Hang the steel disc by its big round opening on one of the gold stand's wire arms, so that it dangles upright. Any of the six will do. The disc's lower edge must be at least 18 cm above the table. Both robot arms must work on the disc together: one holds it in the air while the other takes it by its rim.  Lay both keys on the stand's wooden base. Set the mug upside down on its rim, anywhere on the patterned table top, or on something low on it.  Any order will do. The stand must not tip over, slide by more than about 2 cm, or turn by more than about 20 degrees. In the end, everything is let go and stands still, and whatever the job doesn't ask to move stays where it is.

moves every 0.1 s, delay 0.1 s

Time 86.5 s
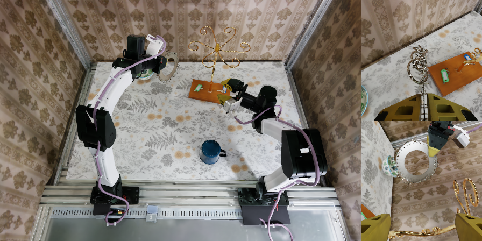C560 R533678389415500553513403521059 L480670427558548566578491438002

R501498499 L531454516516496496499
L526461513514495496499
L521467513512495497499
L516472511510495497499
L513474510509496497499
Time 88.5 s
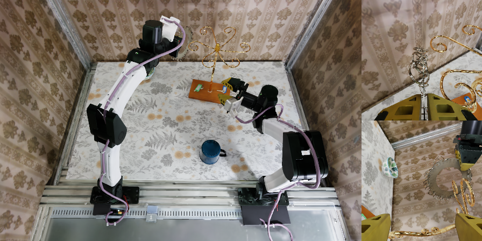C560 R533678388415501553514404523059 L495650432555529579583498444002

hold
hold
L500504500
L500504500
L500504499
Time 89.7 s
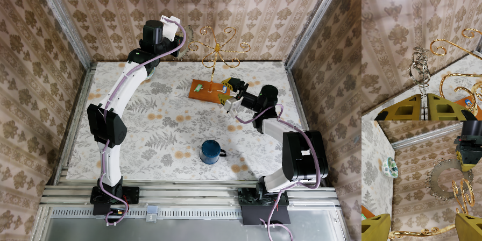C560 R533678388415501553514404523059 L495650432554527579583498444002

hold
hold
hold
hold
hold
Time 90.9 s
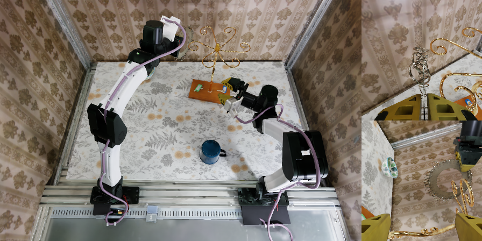C560 R533678388415500553514404523059 L495650432554528579583498444002

L499498499
L500497499
L500498499
L500497499
L500497499
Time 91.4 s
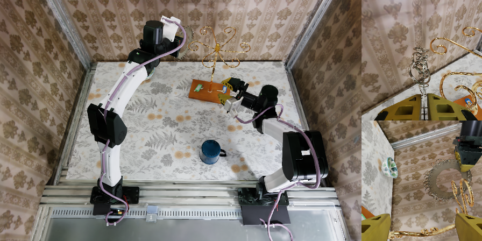C560 R533678388415500553514404523059 L495650432554528579583498444002

L500498499
L500498500
L500498500
L500498500
hold
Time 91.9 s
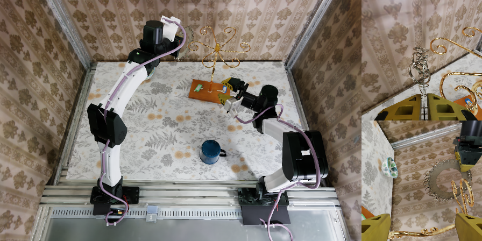C560 R533678388415500553514404523059 L495650432554528579583498444002

hold
hold
hold
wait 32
L509499497499499500499
L519499495
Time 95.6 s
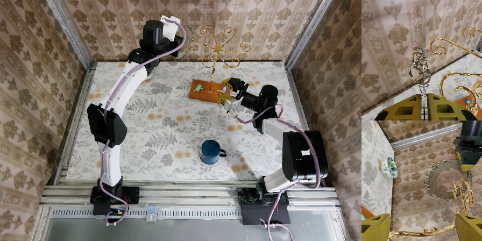C560 R533678388415500553514404523059 L495650432554528579583498444002

L526501492498499501499
L529508491496499501499
L526515492493498502499
L523518494493496502499
L521517495493496502499
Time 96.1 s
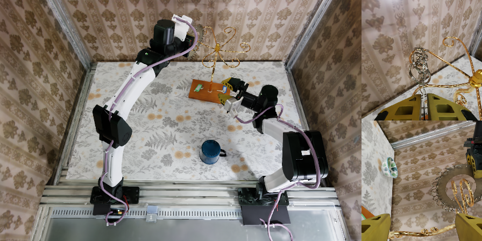C560 R533678388415500553514404523059 L507646427556526578581500442002

L522517494494496502499
L518520499494496502499
L513526504494496502499
L507529509494496502499
L504530511495496502499
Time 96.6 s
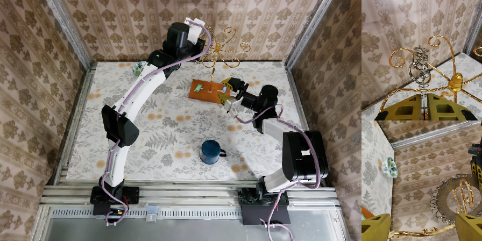C560 R533678388415500553514404523059 L516649425556529578581499442002

L503526511496496502499
L501518508497497501499
L501515507498497500499
L502513507498498500499
L503514507
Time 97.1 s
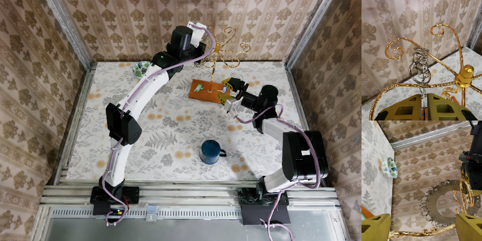C560 R533678388415500553514404523059 L517654427554532578582500443002

L504516508
L504516508
L503512507
L503509506
L502507506
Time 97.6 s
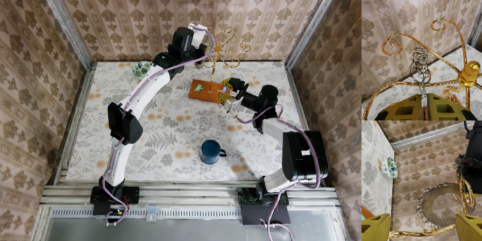C560 R533678388415500553514404523059 L517657428554534577582500443002

L502506505
L502505505500498498521
L502506505500498498521
L502506505499498499515
L501510503
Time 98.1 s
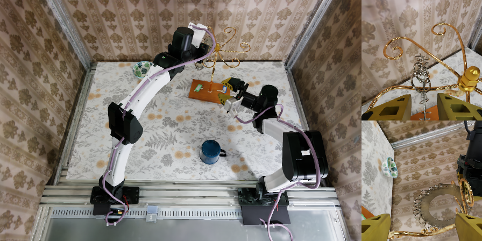C560 R533678388415500553514404523059 L518656429554531578583499444021

L501512502497499501500
L500509499
L499504498
L499504498
L499504498
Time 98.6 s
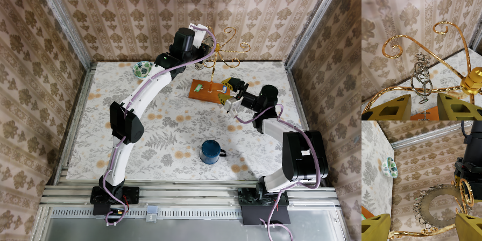C560 R533678388415500553514404523059 L518658430553532579583498445021

L499504498
L499504498
L499503498
L499502498
hold
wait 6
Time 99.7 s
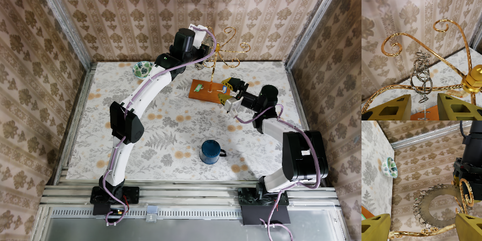C560 R533678388415500553514404523059 L518658430553533578583498445021

hold
hold
L494494490
L488488482
L483481474
L481474472
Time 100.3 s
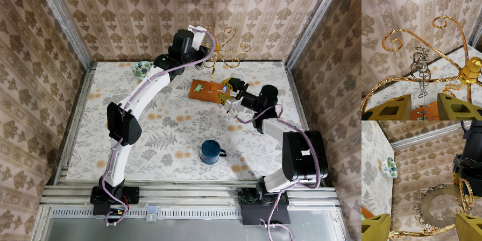C560 R533678388415500553514404523059 L516659425552536577583498445022

L478463469
L477453466504500498500
L478450467505500497500
L480453471506500497500
L487467483505500497500
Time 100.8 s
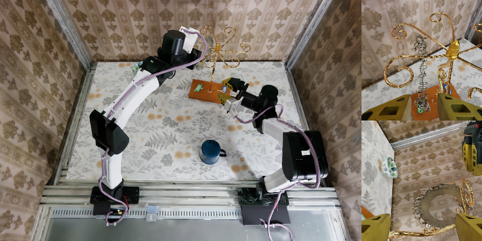C560 R533678388415500553514404523059 L508648412553536577583498444022

L494481493503499498500
L498490500
L499492502
L500490502503499499500
L500489503503499498500
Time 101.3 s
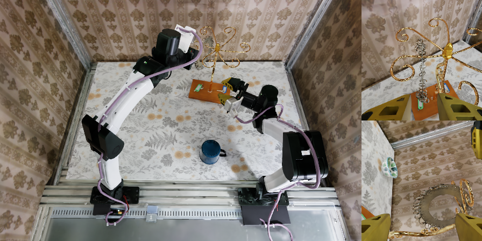C560 R533678388415500553514404523059 L506646410552536577583498444022

L500489503503500498500
L500489502503500498500
L500489502503500498500
L500490502503500498500
L500491502503500498500
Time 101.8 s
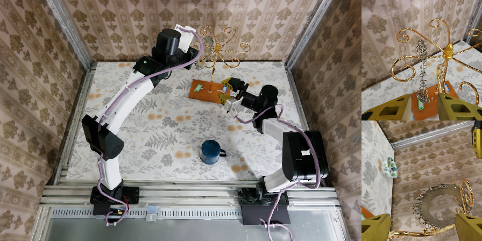C560 R533678388415500553514404523059 L506645410552536577583498445022

L501494502
L501495502
L501495502
L500496501
L501498500
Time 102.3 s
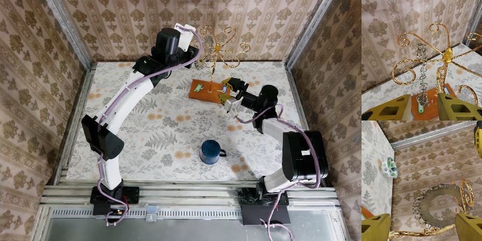C560 R533678388415500553514404523059 L506644410553534578583498445022

hold
hold
hold
hold
hold
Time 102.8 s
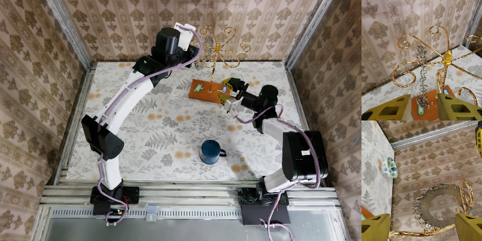C560 R533678388415500553514404523059 L506643411553533578583498445022

hold
hold
hold
hold
hold
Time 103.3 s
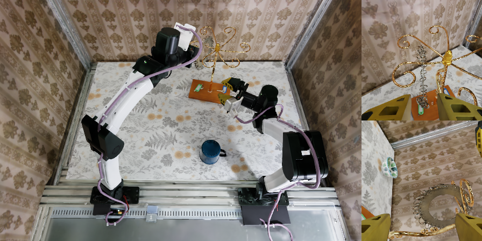C560 R533678388415500553514404523059 L506643411553533578583498445022

hold
hold
hold
hold
hold
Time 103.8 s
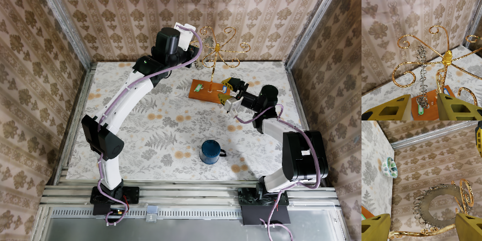C560 R533678388415500553514404523059 L506643411553533578583498445022

done
